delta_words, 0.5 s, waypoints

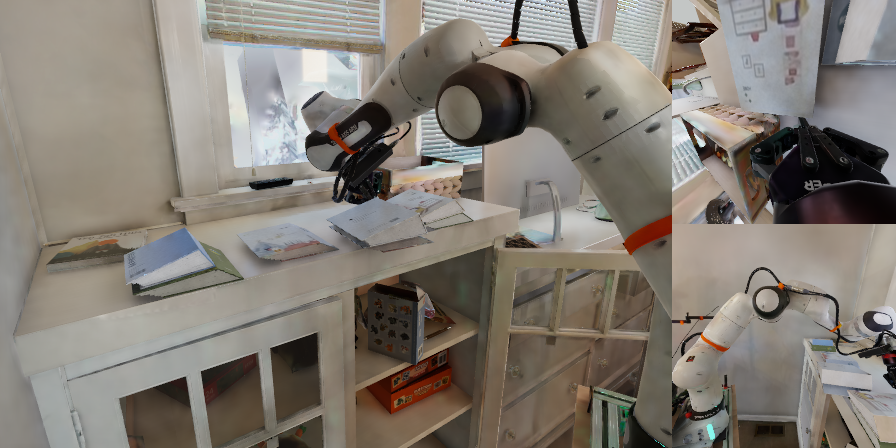R 103 249 1046, 46 83 31, -75 56 -35, 0. Camera 277, -1 27 96, 100 3 0

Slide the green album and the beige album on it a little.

R left 6 down 3 away 14 tipaway 1 ccw 2 tipright 1
